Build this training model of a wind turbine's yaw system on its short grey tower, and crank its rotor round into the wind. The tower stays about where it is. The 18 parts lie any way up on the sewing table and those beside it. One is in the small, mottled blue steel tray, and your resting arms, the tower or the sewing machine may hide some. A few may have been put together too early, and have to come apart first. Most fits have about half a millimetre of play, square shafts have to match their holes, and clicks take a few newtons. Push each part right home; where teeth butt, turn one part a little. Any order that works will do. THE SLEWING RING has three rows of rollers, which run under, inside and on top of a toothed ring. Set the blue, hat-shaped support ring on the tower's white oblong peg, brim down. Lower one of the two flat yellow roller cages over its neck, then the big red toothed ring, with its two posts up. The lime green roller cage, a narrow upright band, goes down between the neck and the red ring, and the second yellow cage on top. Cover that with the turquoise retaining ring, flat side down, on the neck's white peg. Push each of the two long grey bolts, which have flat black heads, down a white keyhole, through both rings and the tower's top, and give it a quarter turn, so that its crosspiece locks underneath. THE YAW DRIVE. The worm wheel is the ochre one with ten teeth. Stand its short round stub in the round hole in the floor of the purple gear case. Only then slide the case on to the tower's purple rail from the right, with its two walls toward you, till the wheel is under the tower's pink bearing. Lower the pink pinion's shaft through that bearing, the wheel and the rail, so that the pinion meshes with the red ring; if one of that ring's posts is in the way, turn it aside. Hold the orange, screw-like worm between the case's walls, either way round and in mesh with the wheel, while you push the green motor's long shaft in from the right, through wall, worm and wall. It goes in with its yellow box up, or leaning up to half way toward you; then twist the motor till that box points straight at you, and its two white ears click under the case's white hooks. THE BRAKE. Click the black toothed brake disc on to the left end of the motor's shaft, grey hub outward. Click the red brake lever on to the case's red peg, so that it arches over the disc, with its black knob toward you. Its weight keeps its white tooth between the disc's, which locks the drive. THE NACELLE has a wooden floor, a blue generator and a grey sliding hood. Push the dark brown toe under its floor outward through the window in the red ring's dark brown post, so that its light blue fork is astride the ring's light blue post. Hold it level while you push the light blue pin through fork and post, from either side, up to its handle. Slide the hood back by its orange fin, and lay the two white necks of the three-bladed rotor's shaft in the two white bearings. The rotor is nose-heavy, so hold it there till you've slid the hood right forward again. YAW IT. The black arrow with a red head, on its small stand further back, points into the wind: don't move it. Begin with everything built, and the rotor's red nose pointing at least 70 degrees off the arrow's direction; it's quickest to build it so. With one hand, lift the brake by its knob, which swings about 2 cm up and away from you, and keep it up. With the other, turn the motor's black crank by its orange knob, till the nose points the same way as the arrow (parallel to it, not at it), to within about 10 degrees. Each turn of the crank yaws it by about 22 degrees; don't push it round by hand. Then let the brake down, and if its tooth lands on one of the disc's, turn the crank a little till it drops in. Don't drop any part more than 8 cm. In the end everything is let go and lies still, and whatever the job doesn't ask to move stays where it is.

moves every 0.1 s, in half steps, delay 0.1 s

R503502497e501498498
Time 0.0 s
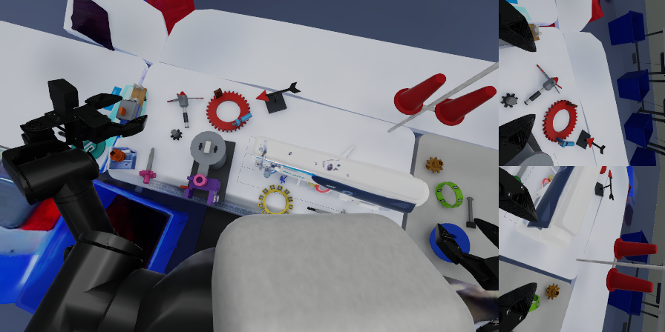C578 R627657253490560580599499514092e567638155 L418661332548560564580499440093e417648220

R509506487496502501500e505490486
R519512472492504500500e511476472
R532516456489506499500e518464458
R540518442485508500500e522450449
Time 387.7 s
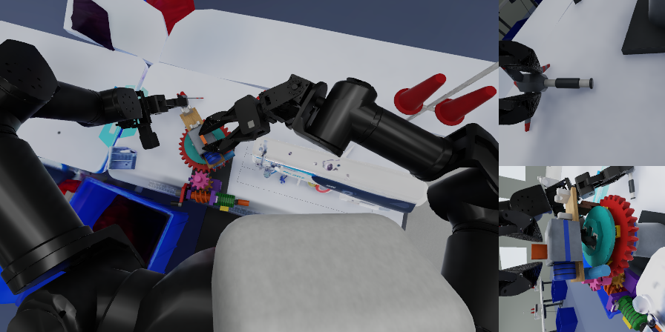C578 R467640297415548477526500403028e591603261 L438706356545578544412547505029e405577291

R500502500500500500487
R500502500500500500487
R500502500500500500487
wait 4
L502496499e500496500
L505482497498502499490e502482501
L509462495493502498490e507462502
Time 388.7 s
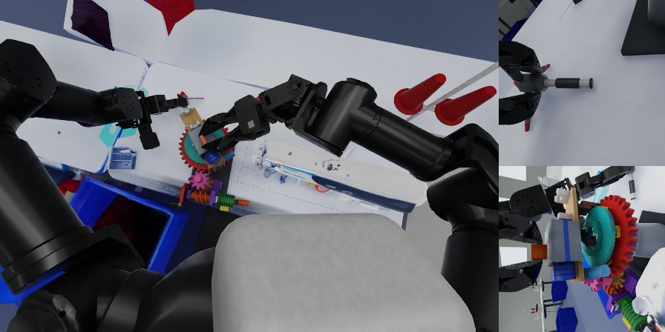C578 R467640297415548477526500403025e591603261 L438706355545578543412548505029e406576291

L511442495493502496490e510442499
L510424491493500496490e511426495
L502412483489498499490e509412487
L494398479489496499490e508402477
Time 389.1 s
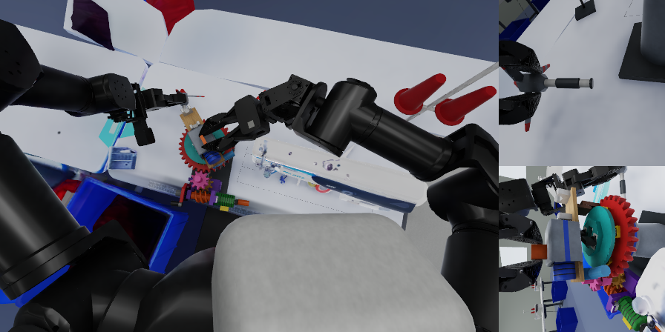C578 R467640297415548477526500403025e591603261 L441694352547580537414550502029e407564290

L484386477491494496490e507396465
L477382469490490494490e504396453
L470382465492486494490e502400444
L471386462494484491490e499406434
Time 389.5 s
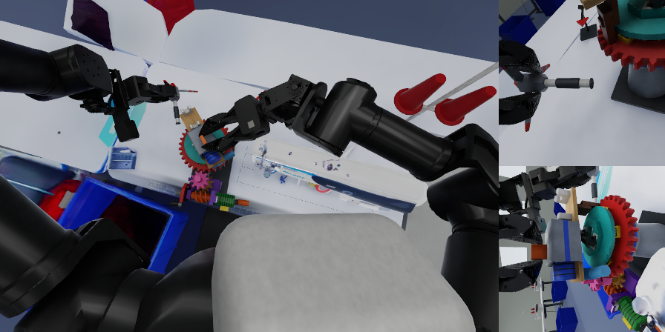C578 R467640297415548477526500403025e591603261 L438673345548581533416553493029e408545283

L473396460494482491490e498418430
L478406462495482491490e496432431
L483422467497484490490e496446437
L488440476500486492490e497462451
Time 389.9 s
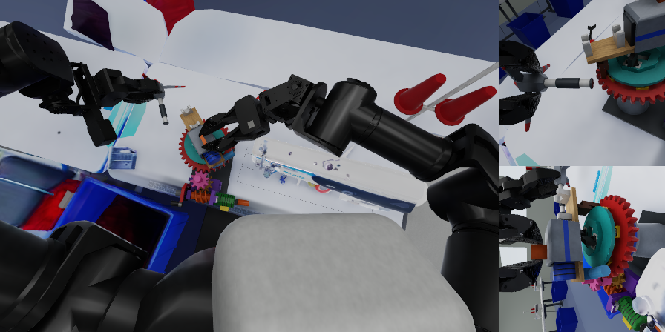C578 R467640297415548477526500403025e591603261 L434653337550580535421558481029e408530271

L492464486500492494490e498476469
L497484495e498490486
L498496501
hold
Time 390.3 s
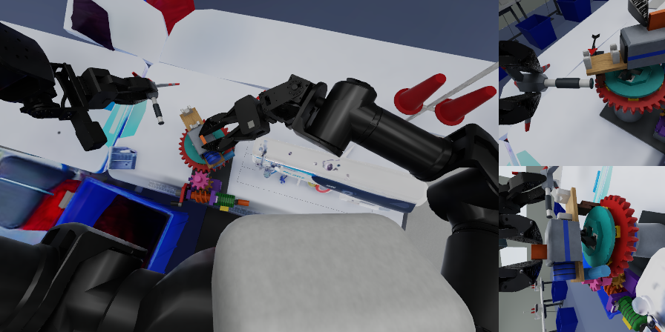C578 R467640297415548477526500403025e591603261 L433647334551578537424561477029e408526265

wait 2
L513494501501496498490e505494497
L547484498501490489490e517484495
L582474489500484484490e531474492
L594474479497480482490e539468490
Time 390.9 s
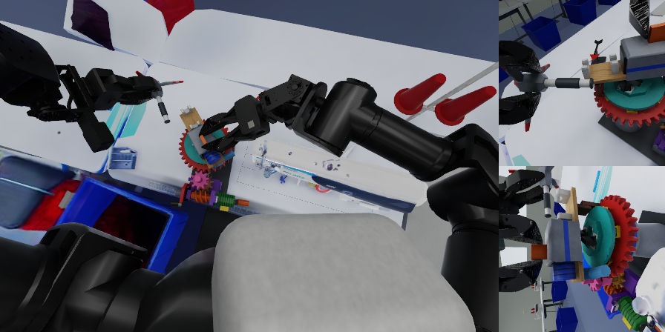C578 R467640297415548477526500403025e591603261 L439645334552575540428564473029e410524264

L582480474496480486490e538470488
L552490478498488492490e527480491
L524496488e512492497
L504498499
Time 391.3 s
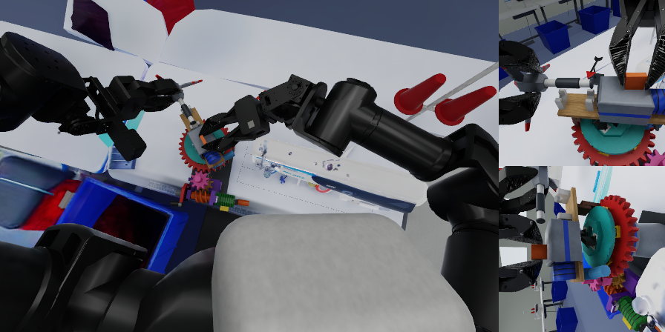C578 R467640297415548477526500403025e591603261 L452642330554572545437569464029e416519263

L501496502
hold
hold
hold
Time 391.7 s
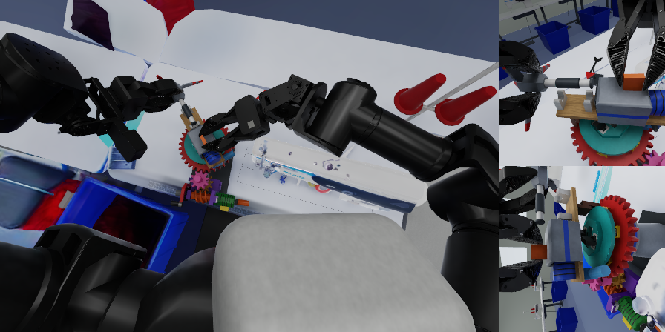C578 R467640297415548477526500403025e591603261 L453642330554571545437569464029e416519263

hold
L499512502
L499520502
L499524498
L502518499
L502512499
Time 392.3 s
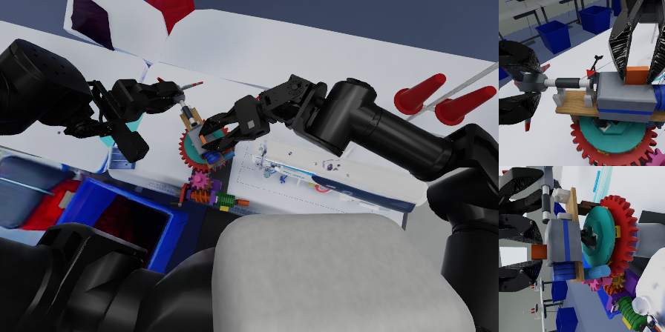C578 R467640297415548477526500403025e591603261 L452645330553571545438569464029e415521264

L503506497
L503504497
L503506497
L503508497
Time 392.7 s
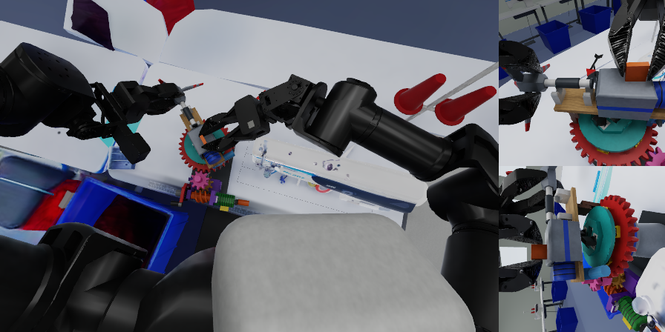C578 R467640297415548477526500403025e591603261 L452646330553571546438569464029e415522265

L504510499
L504510499
L502508499
L502508499
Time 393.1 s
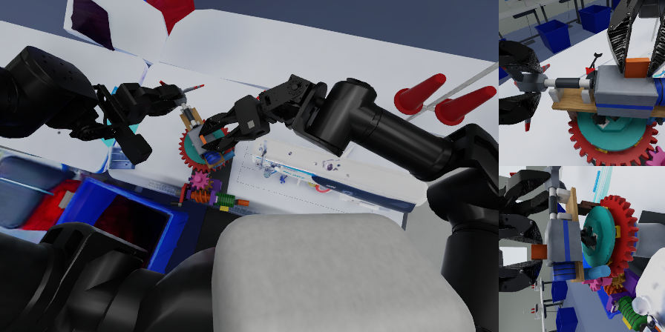C578 R467640297415548477526500403025e591603261 L452648330553571545438569464029e414523267

L502506499
hold
hold
hold
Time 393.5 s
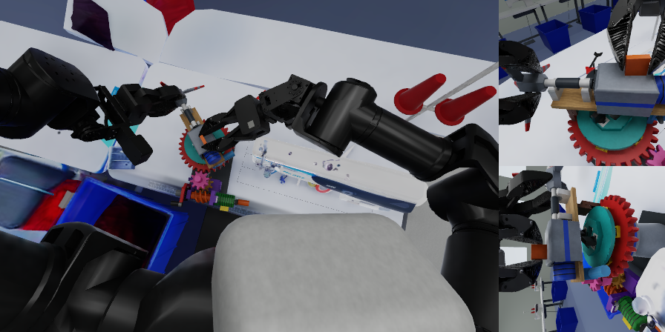C578 R467640297415548477526500403025e591603261 L452649330553571545438569464029e414523267

L502504499
L500508500
L500510500
L500508500
L500506500
